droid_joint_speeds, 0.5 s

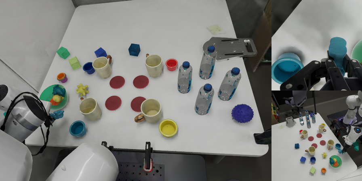R joints 59 30 -9 -142 1 183 100, 341 375 112, 19 11 -98, 72 65 22, 21. Camera 16 -196 856, 53 18 -83, 8 -98 -17

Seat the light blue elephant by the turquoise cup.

[-0.01, 0.17, 0.02, 0.07, 0.03, 0.10, 0.02, 1.00]
